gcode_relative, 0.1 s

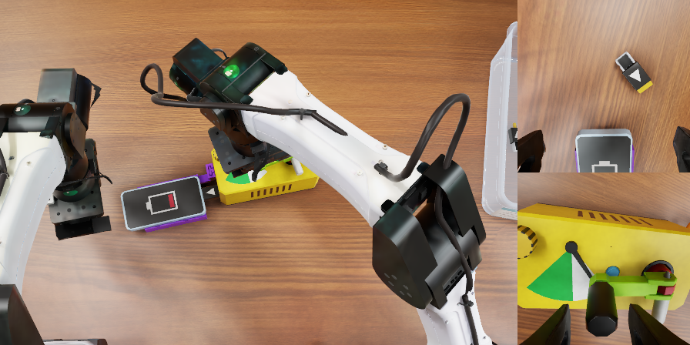R 303 20 115, 6 -10 -99, 33 -94 12, 36. L 241 270 100, -4 11 -99, 98 22 -2, 80. Camera 19 35 906, 31 -2 -95, -1 -100 1

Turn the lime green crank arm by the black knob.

T1 G91 G1 X0.0 Y0.0 Z0.0 A0.0 B0.0 C0.0 S31.0
T2 G91 G1 X0.0 Y0.0 Z0.0 A0.0 B0.0 C0.0 S80.4
